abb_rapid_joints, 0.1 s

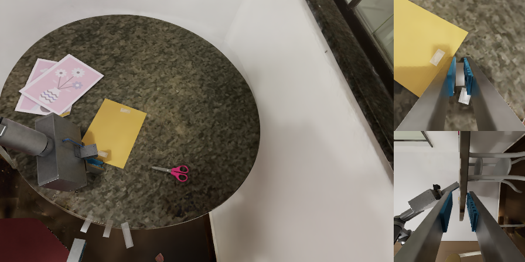R joints 76 -99 63 58 -12 38 -95, 314 -104 0, 84 54 -1, 0 -1 -100, 22. L joints -110 -105 153 -81 6 76 -34, 458 10 16, 45 -28 -85, -53 -85 0, 12. Camera 313 -204 666, 54 14 -83, 62 -74 28
T_ROB_R: MoveAbsJ [76.4,-98.7,63.0,58.3,-12.3,38.5,-94.6], vmax, fine, tool0;
T_ROB_R: g_MoveTo 21.9;
T_ROB_L: MoveAbsJ [-110.0,-105.1,152.6,-80.8,6.2,75.8,-33.7], vmax, fine, tool0;
T_ROB_L: g_MoveTo 12.0;

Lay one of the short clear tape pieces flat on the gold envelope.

T_ROB_R: g_MoveTo 22.0;
T_ROB_L: MoveAbsJ [-111.5,-105.0,152.1,-83.1,5.2,78.4,-33.0], vmax, fine, tool0;
T_ROB_L: g_MoveTo 9.9;
